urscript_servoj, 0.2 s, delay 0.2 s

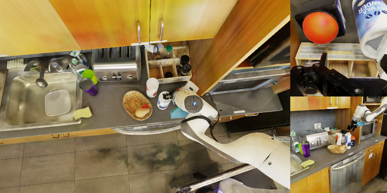R joints -4 10 22 -113 -27 141 49, 655 175 201, 41 -10 -91, 23 97 -1, 87. Camera 435 425 1095, 28 -9 -96, -33 -95 -1
servoj([-0.0623, 0.1733, 0.3904, -1.9709, -0.4763, 2.4585, 0.8584])
rq_move(0)

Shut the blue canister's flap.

servoj([-0.0746, 0.1690, 0.3800, -2.0098, -0.4739, 2.4971, 0.8497])
